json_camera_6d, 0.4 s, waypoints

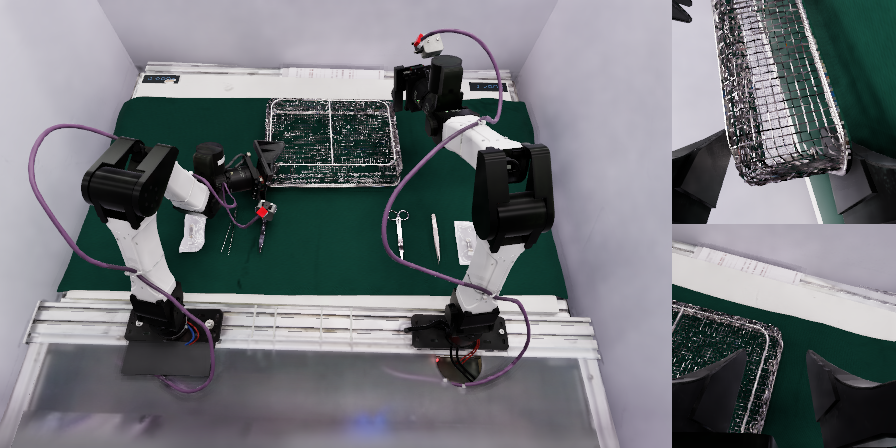R 170 -321 947, -26 -65 72, 96 -24 12, 60. L -148 -164 992, 86 -25 44, -28 49 83, 86. Camera 869, 0 -45 -89
{"right": {"position": [0.170, -0.321, 0.947], "rotation": [-0.094, -0.720, -0.687, 0.962, -0.243, 0.124], "gripper": 0.060}, "left": {"position": [-0.148, -0.164, 0.992], "rotation": [0.424, 0.837, -0.347, -0.281, 0.486, 0.828], "gripper": 0.086}}

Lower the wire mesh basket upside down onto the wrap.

{"right": {"position": [0.126, -0.285, 0.946], "rotation": [-0.090, -0.750, -0.655, 0.966, -0.225, 0.125], "gripper": 0.060}, "left": {"position": [-0.141, -0.174, 0.984], "rotation": [0.410, 0.838, -0.361, -0.248, 0.483, 0.840], "gripper": 0.086}}
